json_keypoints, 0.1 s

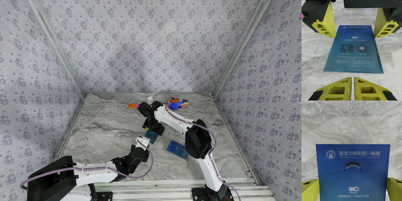R 336 -18 77, 7 -4 -100, -48 -88 0, 75. L 245 32 90, 80 -40 -45, -46 -89 -1, 0. Camera -76 25 811, 68 -3 -73, -3 -100 1
{"right": {"points": [327.3, -12.2, 196.1, 358.8, 24.0, 76.4, 313.3, -59.1, 76.8]}, "left": {"points": [149.3, 80.8, 144.1, 240.4, 23.5, 90.1, 249.5, 41.3, 90.3]}}

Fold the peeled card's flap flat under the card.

{"right": {"points": [328.1, -11.6, 194.2, 356.2, 19.6, 74.2, 316.1, -54.5, 75.1]}, "left": {"points": [148.0, 84.2, 119.0, 237.1, 23.5, 65.4, 246.9, 41.0, 65.5]}}
